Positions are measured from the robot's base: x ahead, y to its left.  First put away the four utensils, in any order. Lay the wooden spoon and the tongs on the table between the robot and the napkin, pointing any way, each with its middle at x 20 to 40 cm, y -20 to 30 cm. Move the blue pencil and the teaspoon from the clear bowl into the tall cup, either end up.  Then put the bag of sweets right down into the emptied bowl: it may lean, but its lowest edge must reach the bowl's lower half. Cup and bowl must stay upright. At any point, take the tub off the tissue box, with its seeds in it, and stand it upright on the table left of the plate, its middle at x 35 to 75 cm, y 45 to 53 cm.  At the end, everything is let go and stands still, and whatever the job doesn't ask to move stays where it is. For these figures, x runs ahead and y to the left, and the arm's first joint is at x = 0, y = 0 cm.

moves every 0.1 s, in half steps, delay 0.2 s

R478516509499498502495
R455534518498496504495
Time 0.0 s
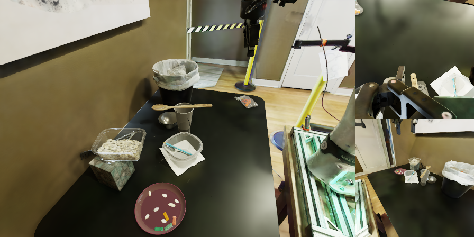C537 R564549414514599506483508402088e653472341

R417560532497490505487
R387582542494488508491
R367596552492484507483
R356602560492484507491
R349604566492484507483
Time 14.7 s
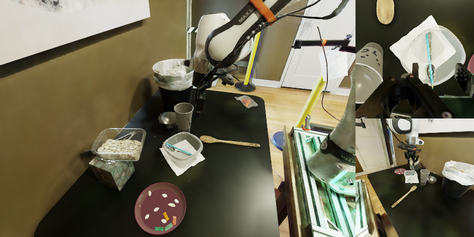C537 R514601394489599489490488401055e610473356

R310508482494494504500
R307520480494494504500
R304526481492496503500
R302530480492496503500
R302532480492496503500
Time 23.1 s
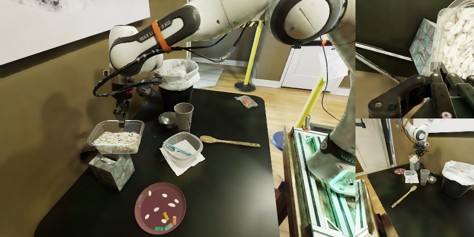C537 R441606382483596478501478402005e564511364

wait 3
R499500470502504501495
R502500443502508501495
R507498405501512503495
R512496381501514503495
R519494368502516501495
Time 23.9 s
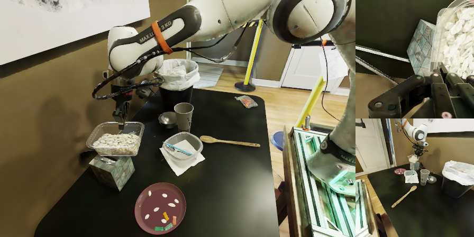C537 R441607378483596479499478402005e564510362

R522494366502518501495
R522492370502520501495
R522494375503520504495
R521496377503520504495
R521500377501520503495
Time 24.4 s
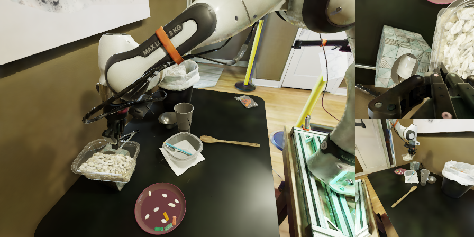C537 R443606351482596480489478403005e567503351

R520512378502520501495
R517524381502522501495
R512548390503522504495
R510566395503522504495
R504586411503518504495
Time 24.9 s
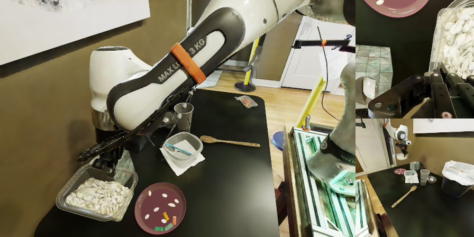C537 R447608325480596483477479405005e570499340

R497600420501518503495
R488612447501514503495
R483618467502510505495
R478614487502506505495
R475608496
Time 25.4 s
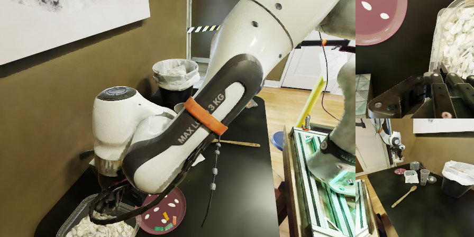C537 R451623308479597486467479408005e568504331

R471590499
R469576496
R468560493
R469548491
R470540489
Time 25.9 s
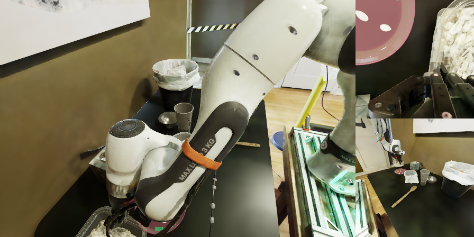C537 R452641308478597488465481408005e563513329

R471536490
R472528488
R474520489
R474514489496500504495
R476512490494500504495
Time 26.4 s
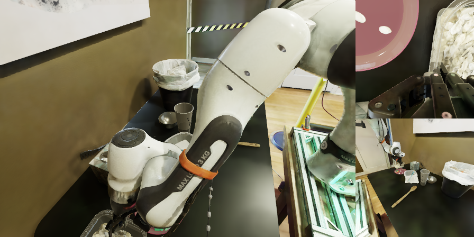C537 R452646308478597489465482408005e561517329

R476510490
R479512489
R479512492496500503530
R487510496497500501530
R492506498497500501529
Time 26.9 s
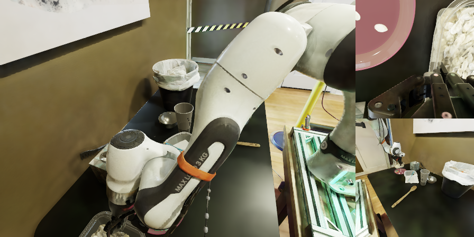C537 R450647307477597488465480408006e560519329

R498504499498500499520
R503502499500498500511
R506502501
R506502501
R506500501
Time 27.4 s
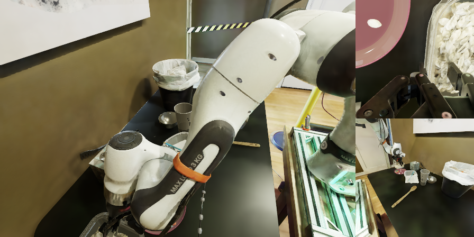C537 R448648307476596487465479409036e559521329

R506500501
R506500501
R506500501
R506500501
R506500501
R504498502
hold
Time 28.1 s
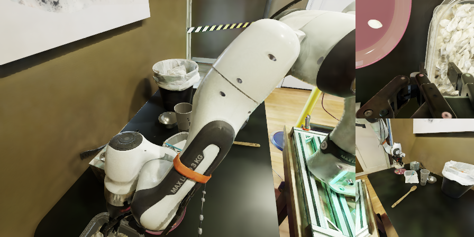C537 R448648307476596487466479408036e559521329

R502496501
R502496501
R502496501
R503496499
R503496499
R503496499
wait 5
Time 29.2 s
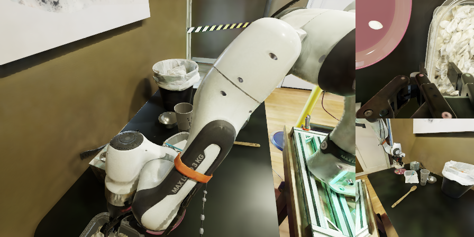C537 R449648307476596487466479408036e560520329

hold
R498466504
R498430504
R494388530506486501500
R497360556513474502500
R495358596521456502500
R495370627528442503500
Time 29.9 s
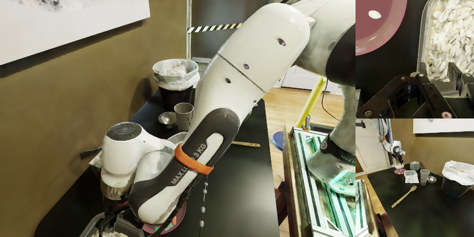C537 R446638308474596487469479407036e562515330

R492396655533434505500
R489418666535428506500
R489444671535426506500
R487462670532424507500
R484478671532424507500
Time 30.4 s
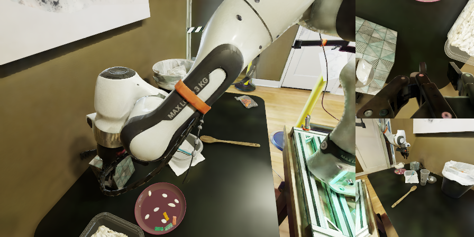C537 R442615333471596495506496400036e567503340

R482486672532426507500
R474490673533426510504
R466490671531426513500
R459492672531426513505
R453494675530426515500
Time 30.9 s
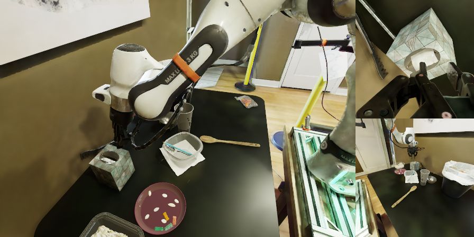C537 R441610366468595501550517415038e569502355

R446516676529430514500
R438536675529432514500
R430584646522446513500
R424624616516460512500
R424646576508478511500
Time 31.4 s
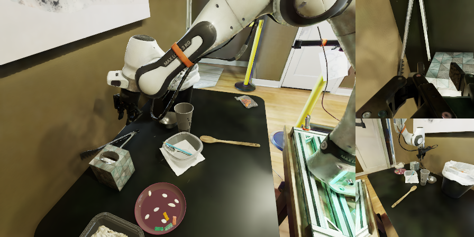C537 R438610397462593502580534451041e569508371

R424652549504488509500
R437606533503496508500
R448558528503500508500
R460518527503502508500
R468498524501502507500
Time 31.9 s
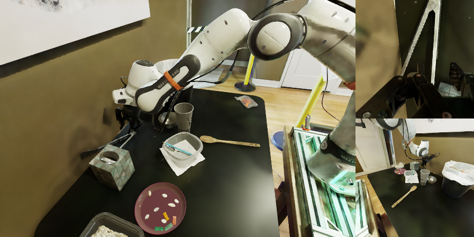C537 R431634407461592501586537464041e562528379

R475494523502502505500
R482500522
R488504521
R491504518
R494500513
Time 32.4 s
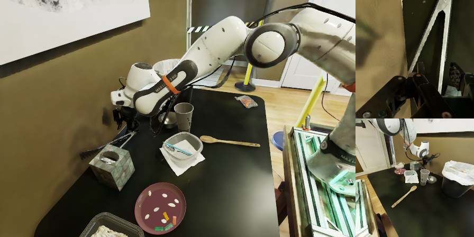C537 R428635408458591502585540465041e560533379

R498496508
R502494501
R502496496
R503498495
R504498496
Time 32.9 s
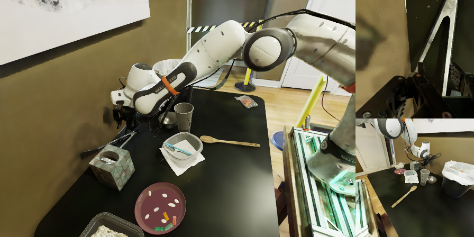C537 R426635411457590502584541464041e560536380

R505500498
R504500500
R504498500
R504498500
R504498500
R504498500
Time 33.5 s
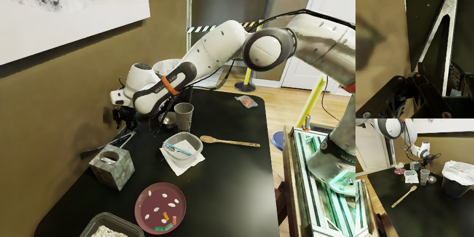C537 R426635410457590502584540464041e560536380

R504498500
R504498500
R504498500
R504498500
R504500500
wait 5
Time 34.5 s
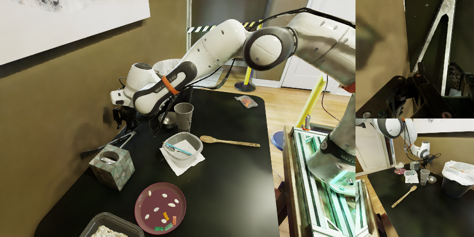C537 R427635410458591502584540464041e560535380

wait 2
R494516486
R488532474
R485548463
R478558458
R477564466
R472562475504502506500
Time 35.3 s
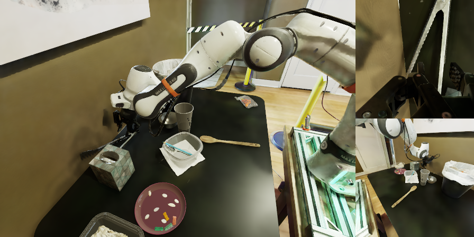C537 R428638407459591501585538464041e560536379

R472556488503502508500
R472552497503502508500
R474548503503502508500
R474544507504502506500
R472538506504502506500
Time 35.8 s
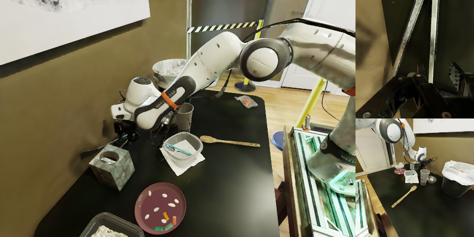C537 R428648402460592501585537464041e558541377

R470534505503502508500
R471532504503500508500
R471530504503500508500
R473524505504500506500
R474518503504500506500
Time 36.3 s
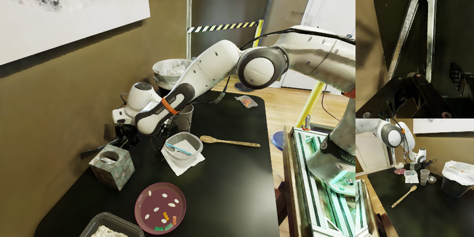C537 R427654402460592501585537463041e557547376

R476512504504500506500
R479510503502500505500
R480510504502500505460
R481510502502500505460
R483508503502500505461
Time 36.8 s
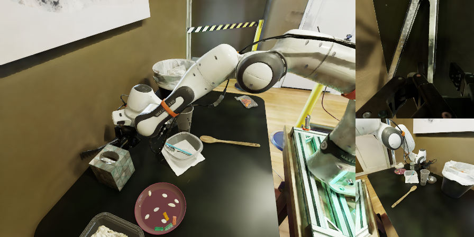C537 R426655402459591502585538463040e557550376

R486504502501500503470
R495508497502498501480
R497510496500500500485
R499510497500500500485
R499510497500500500485
